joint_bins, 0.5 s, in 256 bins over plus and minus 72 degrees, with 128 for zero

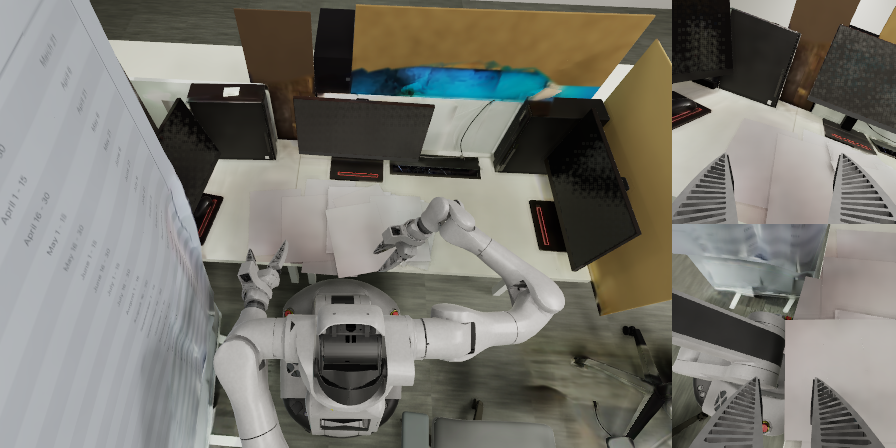R joints -42 -73 -32 -134 17 -39 77, 347 -128 110, -9 47 -88, 98 18 0, 59. L joints 140 -17 -9 -167 -17 31 -11, 362 252 179, 94 -2 -35, 10 -94 32, 119. Camera -174 34 1308, 49 -1 -87, 0 -100 1

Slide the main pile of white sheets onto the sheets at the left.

137 140 109 124 120 116 122 73 128 128 128 128 128 128 128 255
